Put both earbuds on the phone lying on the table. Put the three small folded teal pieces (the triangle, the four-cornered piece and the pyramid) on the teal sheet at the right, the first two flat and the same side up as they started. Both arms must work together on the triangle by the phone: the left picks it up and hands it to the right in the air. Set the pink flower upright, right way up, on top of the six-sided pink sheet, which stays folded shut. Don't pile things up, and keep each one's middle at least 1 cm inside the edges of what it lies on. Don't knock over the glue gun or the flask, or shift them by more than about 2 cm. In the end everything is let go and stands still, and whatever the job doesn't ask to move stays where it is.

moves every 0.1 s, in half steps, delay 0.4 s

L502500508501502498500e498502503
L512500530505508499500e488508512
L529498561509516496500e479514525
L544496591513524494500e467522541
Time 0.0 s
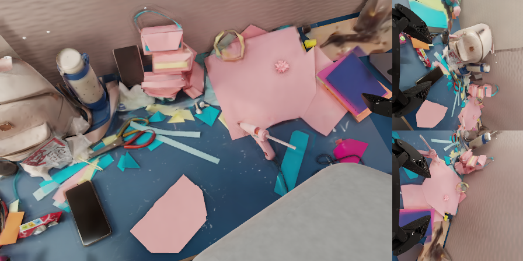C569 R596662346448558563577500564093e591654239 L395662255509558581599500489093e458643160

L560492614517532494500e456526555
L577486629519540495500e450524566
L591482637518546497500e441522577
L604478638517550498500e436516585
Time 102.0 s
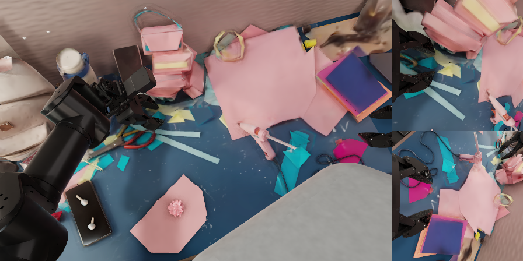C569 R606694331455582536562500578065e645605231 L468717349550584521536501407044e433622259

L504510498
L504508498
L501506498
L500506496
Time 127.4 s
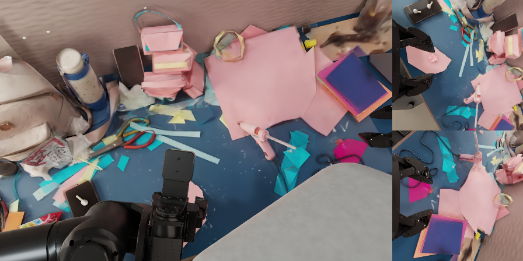C569 R606694331455582536562500578065e645605231 L487674281506591542599500485054e401607236

done
